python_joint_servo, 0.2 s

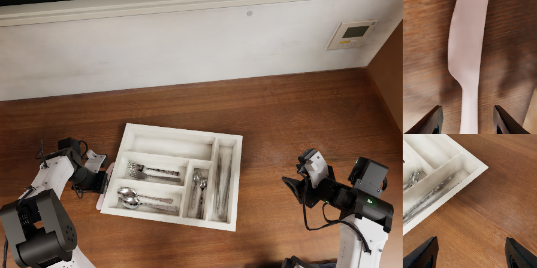R joints -35 62 53 -57 -46 -58, 259 -278 216, 64 43 -64, 55 -84 -1, 56. L joints 14 115 75 -53 7 26, 338 317 19, -4 -14 -99, -18 -97 14, 42. Camera 59 -16 917, 45 -3 -89, -10 -99 -2
right.servo_j([-0.603, 1.079, 0.930, -0.998, -0.799, -1.005])
right.gripper.move(0.056)
left.servo_j([0.251, 2.004, 1.316, -0.933, 0.121, 0.451])
left.gripper.move(0.042)

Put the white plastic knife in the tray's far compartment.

right.gripper.move(0.057)
left.servo_j([0.235, 2.001, 1.279, -0.888, 0.088, 0.439])
left.gripper.move(0.036)
